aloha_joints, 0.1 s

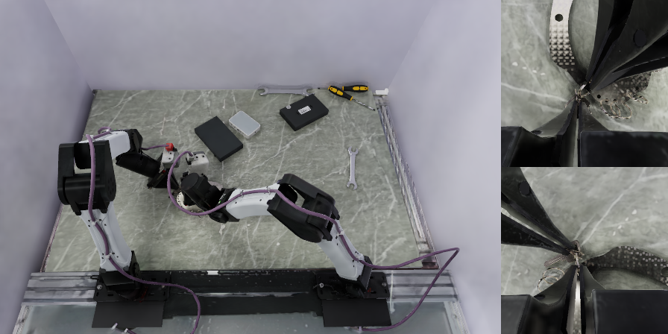R joints 64 127 77 18 22 36, 293 185 33, 69 53 -49, 42 -85 -33, 4. L joints 5 115 69 -59 52 97, 309 216 30, -8 -81 -59, -99 0 14, 4. Camera -175 7 957, 51 -3 -86, -1 -100 3
[0.084, 2.004, 1.210, -1.028, 0.911, 1.697, 0.04, 1.109, 2.213, 1.340, 0.307, 0.387, 0.628, 0.04]

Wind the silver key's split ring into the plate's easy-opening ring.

[0.110, 1.967, 1.144, -0.967, 0.977, 1.683, 0.00, 1.100, 2.187, 1.277, 0.388, 0.357, 0.664, 0.00]
